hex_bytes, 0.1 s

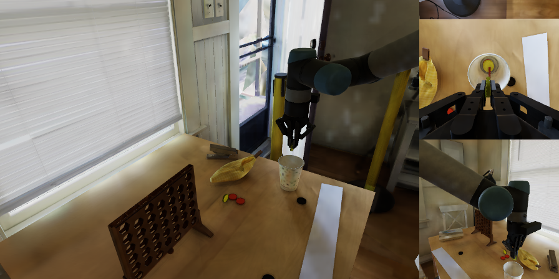R 256 445 776, 0 100 0, 80 0 -60, 6. Camera 633, -3 47 88, 100 6 0

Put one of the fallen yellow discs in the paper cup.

7F5801841800800800FFF
